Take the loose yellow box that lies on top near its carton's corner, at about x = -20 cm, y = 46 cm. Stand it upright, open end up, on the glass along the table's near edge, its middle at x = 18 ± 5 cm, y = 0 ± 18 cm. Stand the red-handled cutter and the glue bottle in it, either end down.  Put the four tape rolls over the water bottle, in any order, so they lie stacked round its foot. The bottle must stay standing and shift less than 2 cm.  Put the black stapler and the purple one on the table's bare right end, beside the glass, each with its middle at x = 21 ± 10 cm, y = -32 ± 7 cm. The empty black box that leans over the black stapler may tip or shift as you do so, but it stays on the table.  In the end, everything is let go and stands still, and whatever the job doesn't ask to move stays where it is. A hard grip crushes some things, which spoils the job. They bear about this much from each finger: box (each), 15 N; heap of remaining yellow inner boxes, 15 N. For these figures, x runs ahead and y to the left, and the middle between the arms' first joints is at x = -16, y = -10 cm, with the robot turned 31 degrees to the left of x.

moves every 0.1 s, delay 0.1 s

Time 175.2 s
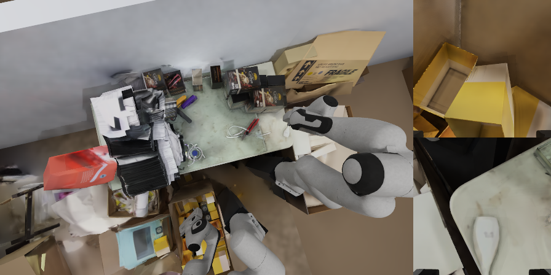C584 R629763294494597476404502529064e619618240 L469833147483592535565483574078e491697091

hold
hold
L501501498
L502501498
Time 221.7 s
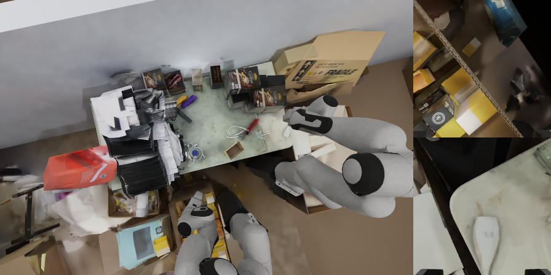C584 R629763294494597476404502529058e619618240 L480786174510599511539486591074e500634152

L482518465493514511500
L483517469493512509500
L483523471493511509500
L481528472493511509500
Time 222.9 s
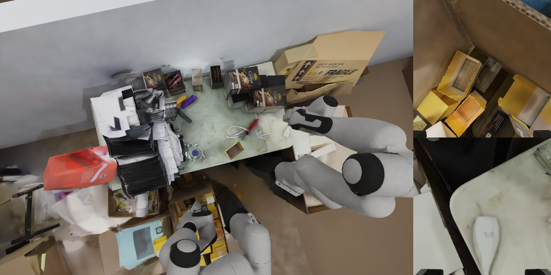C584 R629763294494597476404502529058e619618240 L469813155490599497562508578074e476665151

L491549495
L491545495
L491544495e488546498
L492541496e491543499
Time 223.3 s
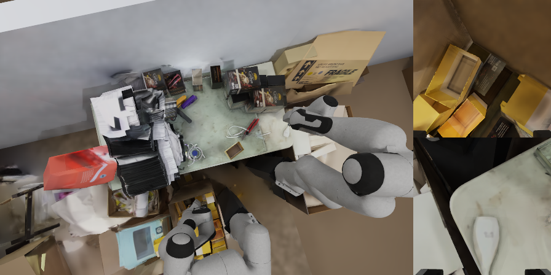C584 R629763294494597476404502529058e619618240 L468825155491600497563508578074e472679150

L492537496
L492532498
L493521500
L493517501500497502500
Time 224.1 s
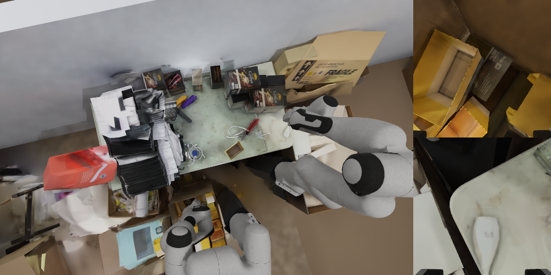C584 R629763294494597476404502529058e619618240 L467839154490599497563508577074e469693150

L494510500
L494510500
L494508500
L494505500
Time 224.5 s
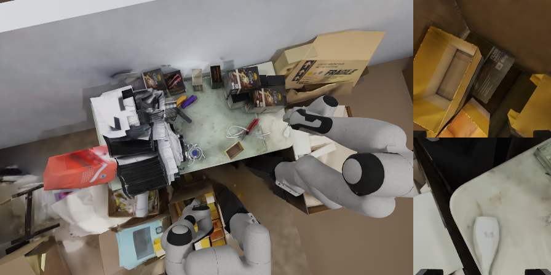C584 R629763294494597476404502529058e619618240 L467842153490599497563508577074e469696150

L495502500
L495500500
L495499500e500498506
L495499500e500498506
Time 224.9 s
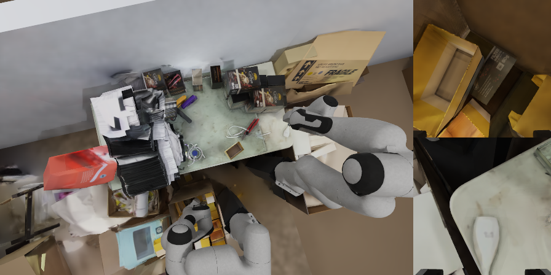C584 R629763294494597476404502529058e619618240 L466843153490599497562509578074e469697151

L497499500
hold
hold
hold
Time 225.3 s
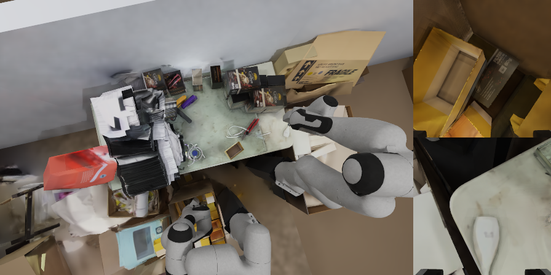C584 R629763294494597476404502529058e619618240 L465843154489599497561509579074e469697152

hold
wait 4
L499501500501501500500
L497504500
L497505500502501500500
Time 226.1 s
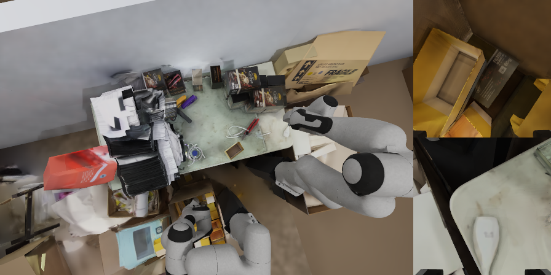C584 R629763294494597476404502529058e619618240 L465843154489599497562509578074e469697152

L496508500503500500500
L495510500504500500500
L496512499503500500500
L496514500504500500500
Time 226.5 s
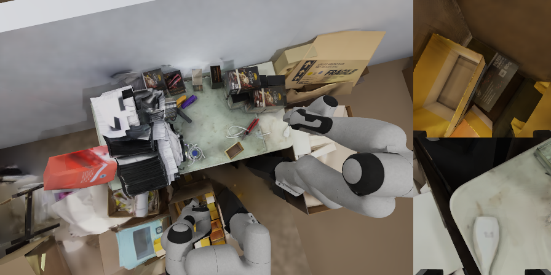C584 R629763294494597476404502529058e619618240 L464844154488599499563508577074e469697150

L497515501504500499500
L497514502504500499500
L497515502503499499500
L498516503e501514493
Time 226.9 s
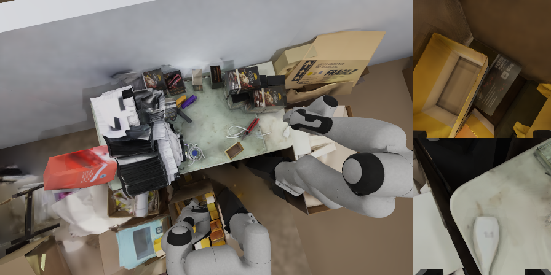C584 R629763294494597476404502529058e619618240 L463846153487599502563507578074e469700147

L498515504
L499516504
L500517503
L500516503
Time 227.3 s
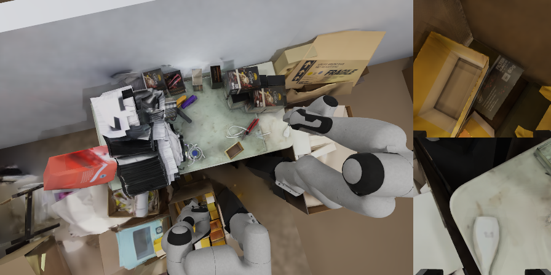C584 R629763294494597476404502529058e619618240 L462848153487599502563507578074e469702147

L500516502
L500517502
L500516502
L501516500
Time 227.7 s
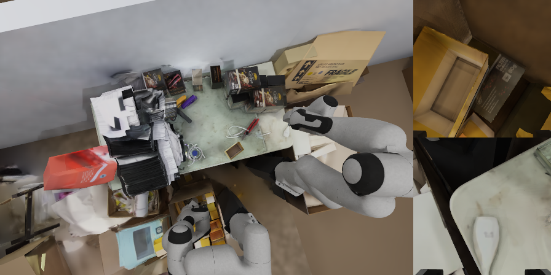C584 R629763294494597476404502529058e619618240 L462850153487599502563507578074e469704147

L501515499
L502512496
L502510493
L503507491
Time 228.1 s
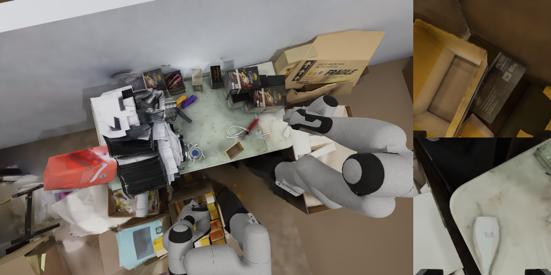C584 R629763294494597476404502529058e619618240 L463853153487599502563506578074e470706146

L503506490
L503505490
L504504490
L505504490
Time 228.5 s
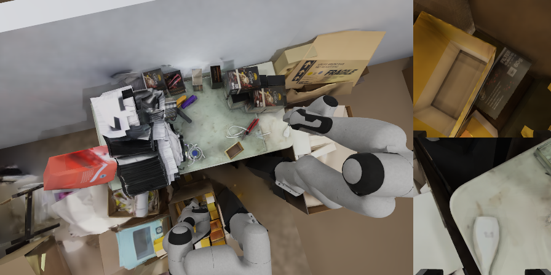C584 R629763294494597476404502529058e619618240 L463853151487599502562506578074e470707144

L506503491
L506503491
L507502491
L506502493
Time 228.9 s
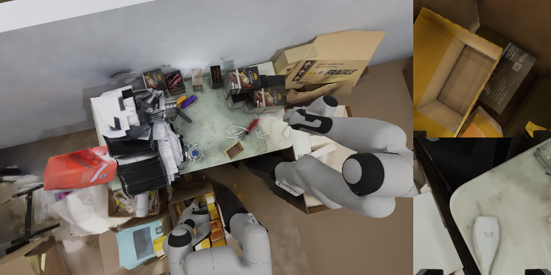C584 R629763294494597476404502529058e619618240 L463853148487599502562506578074e470707142

L505502495
L504502498
L504502499
L503502500
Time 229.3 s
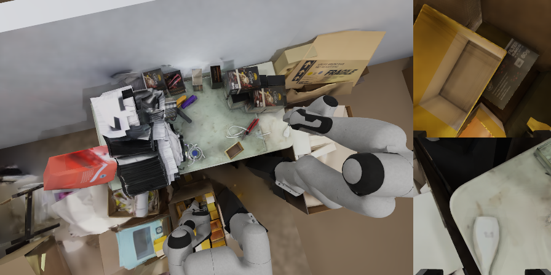C584 R629763294494597476404502529058e619618240 L464853146488599502562506579074e470707140

L502502500
L501501501
hold
hold
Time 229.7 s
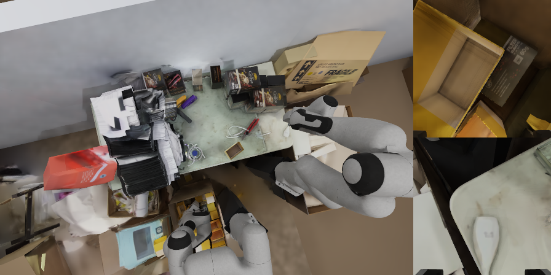C584 R629763294494597476404502529058e619618240 L464853146488599503562505578074e470707140

hold
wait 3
L499503500499500500500
L499505500498500499500
L499508500496500498500
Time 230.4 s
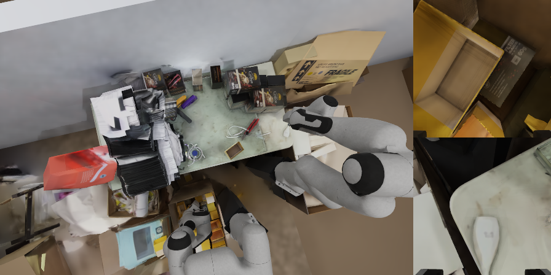C584 R629763294494597476404502529058e619618240 L465853147489599503563504578074e470707140

L498511501494500498500
L498510501494500499500
L498511501493501499500
L498512500493500499500
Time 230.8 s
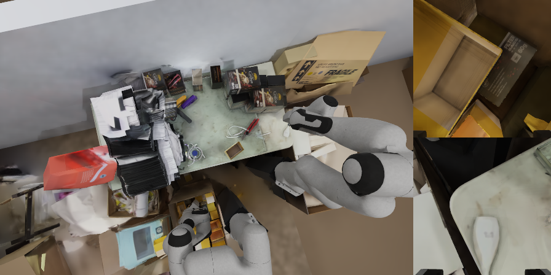C584 R629763294494597476404502529058e619618240 L465855148491600500563505578074e470708144

L498511498493500499500
L497511498493500499500
L497512498493500499500
L496510497494499499500
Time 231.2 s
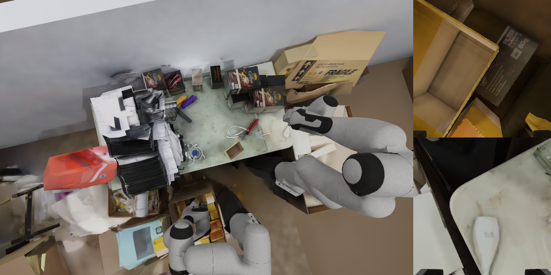C584 R629763294494597476404502529058e619618240 L465857148493600496563507577074e470709149

L496509498494499499500
L496509497494499500500
L497507496495498500500
L497505495496498501500
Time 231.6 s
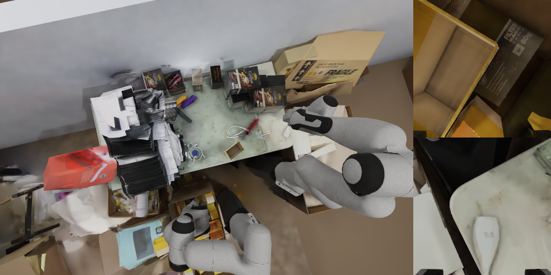C584 R629763294494597476404502529058e619618240 L465860148496600492564509576074e471711154

L498503494497498501500
L498502493497498501500
L498501493497498501500
L498501493498498501500
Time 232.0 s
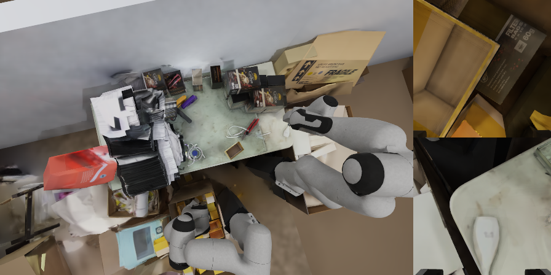C584 R629763294494597476404502529058e619618240 L466860147496600492564509576074e471711155

L498501495498498501500
L498501495498498501500e501502510
L498501496498498501500
L498501497498498501500
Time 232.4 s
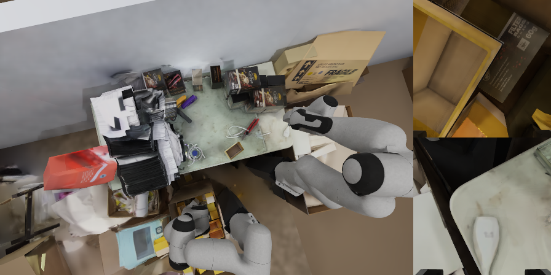C584 R629763294494597476404502529058e619618240 L465860146496600491564509576074e471711155

L498500498
L498500499
L498500499
hold
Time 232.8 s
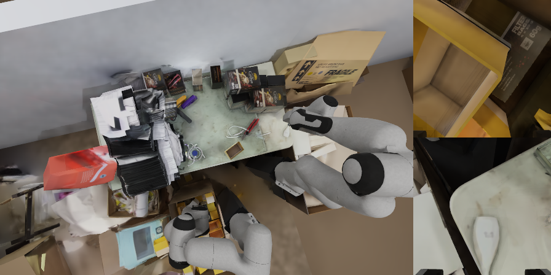C584 R629763294494597476404502529058e619618240 L465860146495599490563511577074e471711156

hold
hold
hold
hold
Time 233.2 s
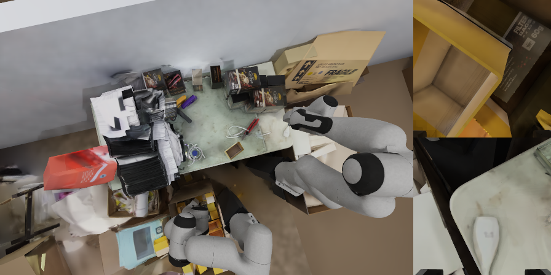C584 R629763294494597476404502529058e619618240 L465860146495599489563511577074e471711158

L499498502501500501500
L498496504
L497493505502500502500
L497490507503500502500
L496488508503500503500
L495485509504500503500
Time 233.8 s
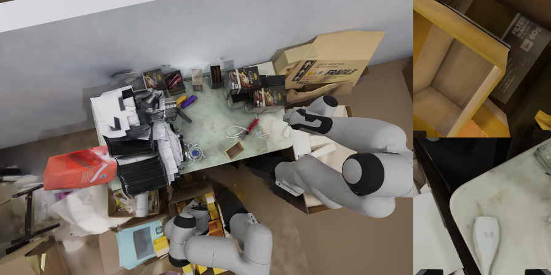C584 R629763294494597476404502529058e619618240 L465860147495599490563511577074e471711158

L496482509504499503500
L497479509504499503500
L498475508504499503500
L499472508505499503500
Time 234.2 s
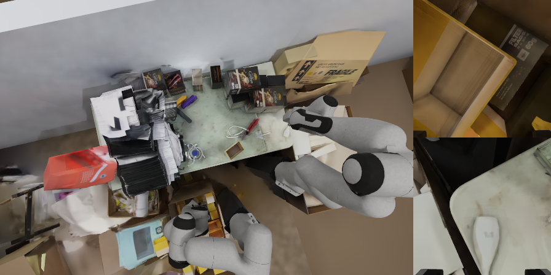C584 R629763294494597476404502529058e619618240 L463858149493599492563510577074e471709156

L500470507505499503500
L500468506505499503500
L502467505504499502500
L503465505503500501500
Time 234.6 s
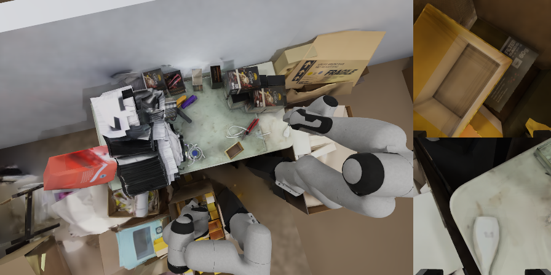C584 R629763294494597476404502529058e619618240 L463853150491600496563509577074e470704154

L507456504503500500500
L510446504502500499500
L512437501502500498500
L513430499502500497500
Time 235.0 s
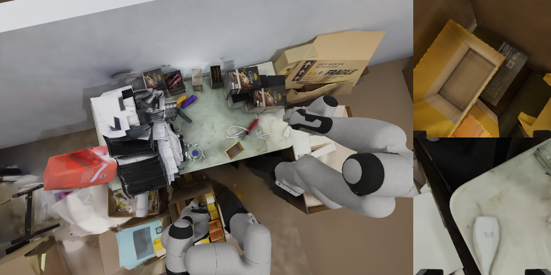C584 R629763294494597476404502529058e619618240 L464846150492600496563508578074e470697153

L514425494502500496500
L515421490503501496500
L516416485503501495500
L517412480503501495500
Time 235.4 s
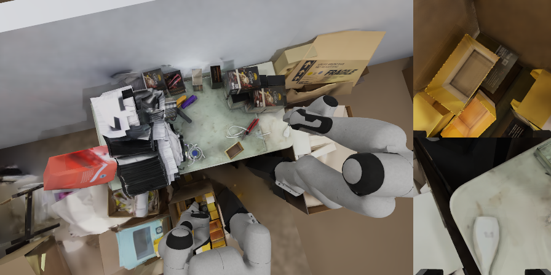C584 R629763294494597476404502529058e619618240 L466827148494600497562505579074e472678150

L515431484502502496500
L516430483502503496500
L517429482502503496500
L516432483502503496500
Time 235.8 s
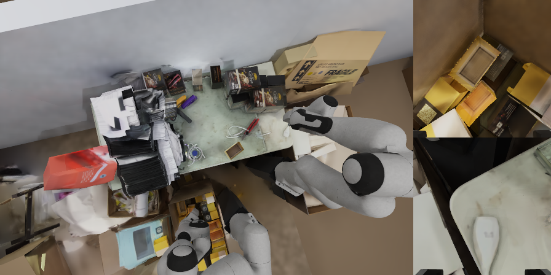C584 R629763294494597476404502529058e619618240 L468811143498600499561502579074e479660144

L515434483501503497500
L513451488501503498500
L512467493501504499500
L511481498501504499500
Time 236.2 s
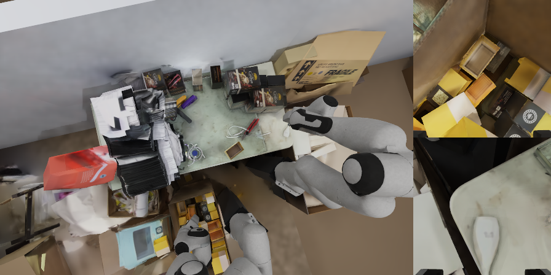C584 R629763294494597476404502529058e619618240 L469795138500600500561500579074e489645141

L510489499501503499500
L509493500500503499500
L507493500500503499500
L505493499
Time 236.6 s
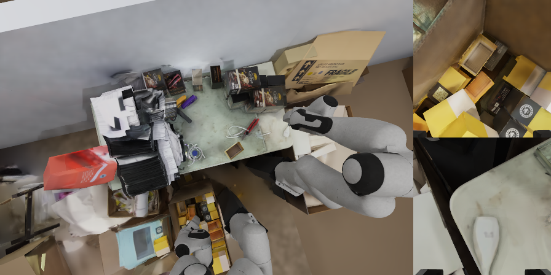C584 R629763294494597476404502529058e619618240 L470794138501600500562500579074e492642141

L503494499
L501495499
L500498499
hold
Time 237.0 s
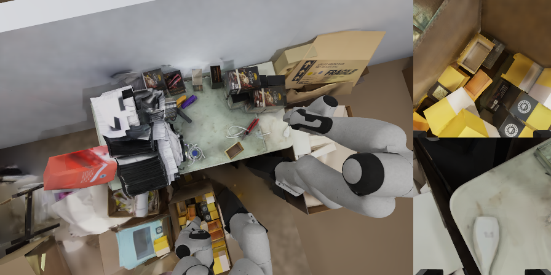C584 R629763294494597476404502529058e619618240 L472792138501600500564499577074e493640141

hold
L500502501
L500502501
L500502501
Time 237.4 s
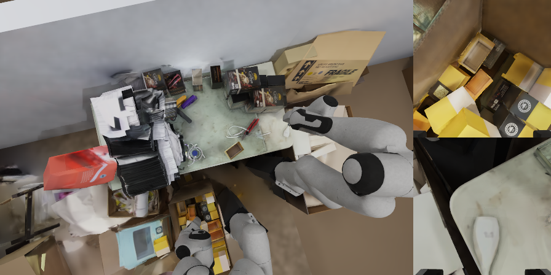C584 R629763294494597476404502529058e619618240 L472792138501600500563500578074e494640141

L500502501
L500502501
L500502501
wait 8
L498500500
R496510491500501500507 L498500500
R492519483500501500507 L498500500
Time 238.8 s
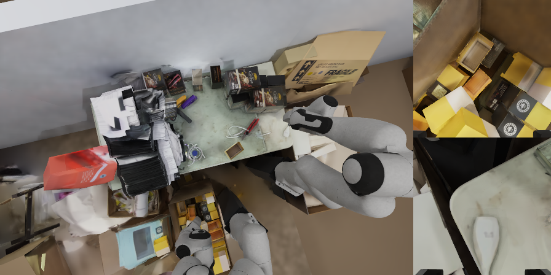C584 R629763293494597475404502529060e620618241 L472793138502600500563499578074e493640141

R489530475
R488535472501501500500
R489531476
R491529483501502503500
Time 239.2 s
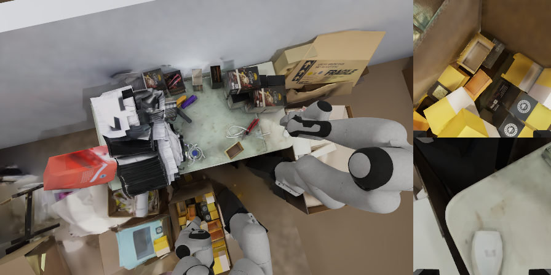C584 R627770287496597475404504529063e626620246 L472793138501600500563499578074e493640141

R494527489501502503500
R495523494501502502500
R494521496501502502500
R493518500
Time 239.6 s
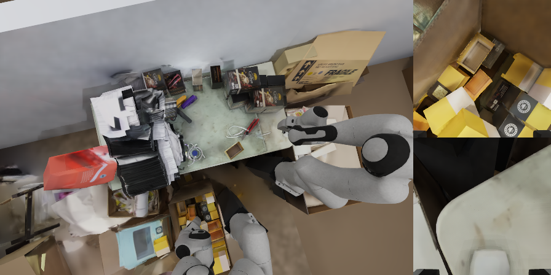C584 R627776283495597474405503531063e635622252 L472793138501600500563499578074e493640141

R494516503
R495514504
R496512504
R497511504
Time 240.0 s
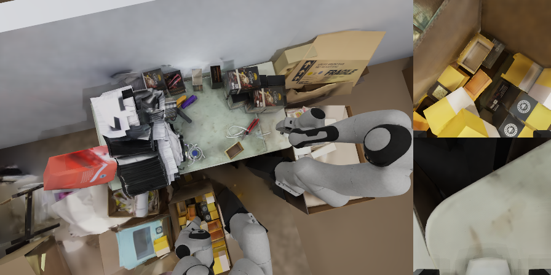C584 R626781283494596474405503532063e640626258 L472793138501600500563499578074e493640141

R497511504
R497510504
R497508504
R497505504
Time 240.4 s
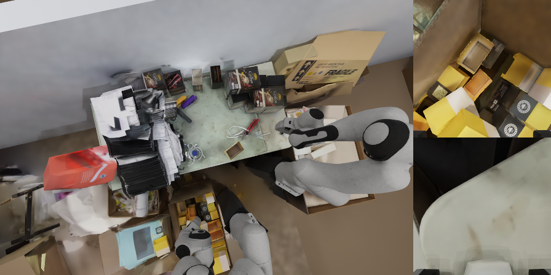C584 R626783283494596474405503532063e641628261 L472793138501600500563499578074e493640141

R497503504
R498502504
R498501504502499500495
R498501503502499500495
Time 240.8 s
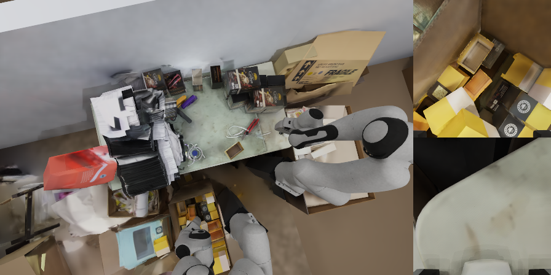C584 R625784283494596474405502532062e641629262 L472793138501600500563499578074e493640141

R498501502501500500495
R499501501501500500495
R500500500500500500495
R500500500500500500495
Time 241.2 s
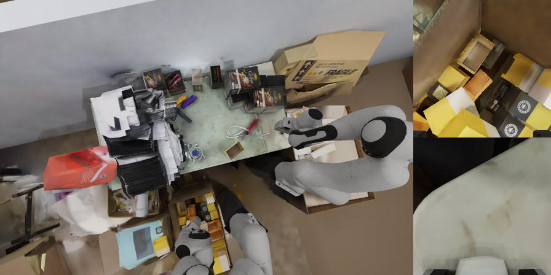C584 R625784284494597476405502531046e641629263 L471793138501600500563499578074e493640141

R501500500500500500495
R501500500500500500495
R500500500500500500495
R500500499500500501495
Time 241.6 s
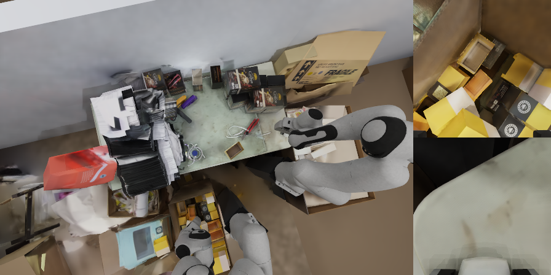C584 R625784284494597476405502531038e641629263 L471793138501600500563499578074e493640141

R500500499500500501495
R500500499500500501495
R500500499500500501495
R500500499500500501508
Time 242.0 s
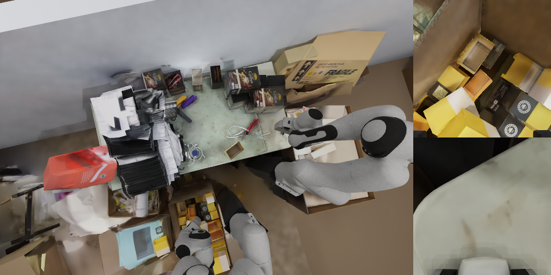C584 R625784284494597476405502531037e641629263 L471793138501600500563499578074e493640141

hold
hold
hold
hold
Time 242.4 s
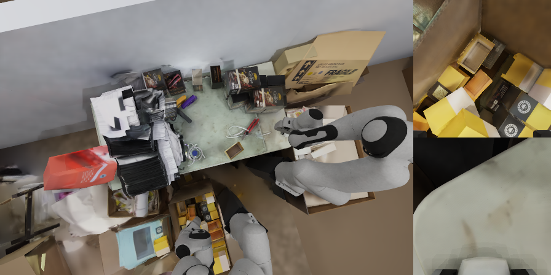C584 R625784284493597476405501532038e641629263 L471793138501600500563499578074e493640141

hold
hold
R499488502
R499475504
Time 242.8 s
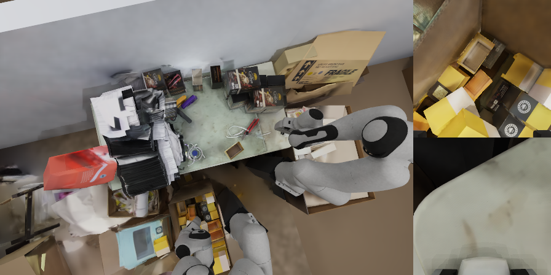C584 R625784284492597476405500531038e641628261 L471793138501600500563499578074e493640141

R492465499496497497500
R489458492492493492500
R483459482489489488500
R479462476487487486500
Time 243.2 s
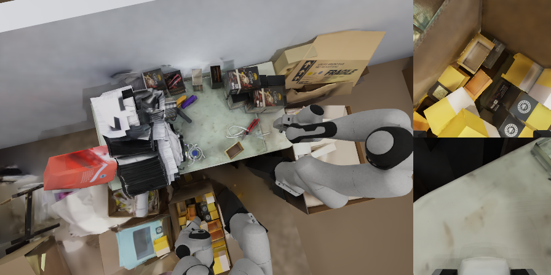C584 R617776285490595470404499528038e636624254 L471793138501600500563499578074e493640141

R482468475488488486500
R482470476488488486500
R480470477487489487500
R479472481488490489500
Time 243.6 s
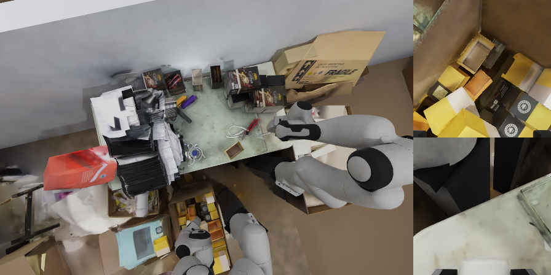C584 R609768278503590456402511515038e620619245 L471793138501600500563499578074e493640141

R472467482486489489500
R466463480484488489500
R460459478481487489500
R456457478480487489500
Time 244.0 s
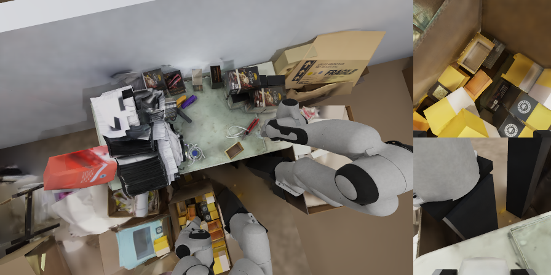C584 R599760271515580442402519499038e612618240 L471793138501600500563499578074e493640141

R454456477480488489500
R453457477479489490500
R451458475478489490500
R451459475477490491500
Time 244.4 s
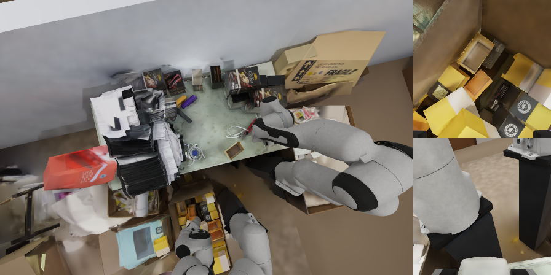C584 R587750265529567432404524483038e610619240 L471793138501600500563499578074e493640141

R451460476476489490500e522518565
R452461477475489490500e518526574
R455466479477489490500
R459471481478490490500
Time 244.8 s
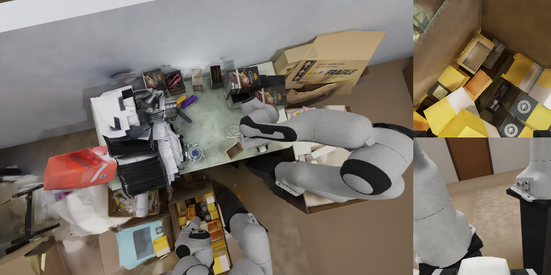C584 R570736256541547422409522465038e614623255 L471793138501600500563499578074e493640141

R467477486482491490500
R468480487482491490500
R466481486482491490500
R468483487483492491500
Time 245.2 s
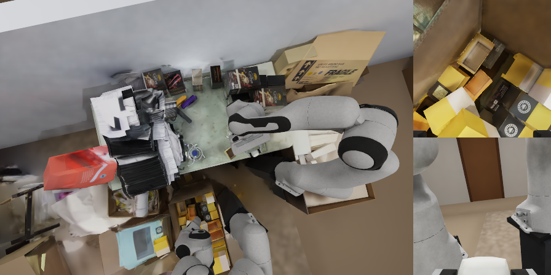C584 R559730251549530418413517454038e614631270 L471793138501600500563499578074e493640141

R467485486484493491500
R468487487484494491500
R470488488486495491500
R474490490488495491500
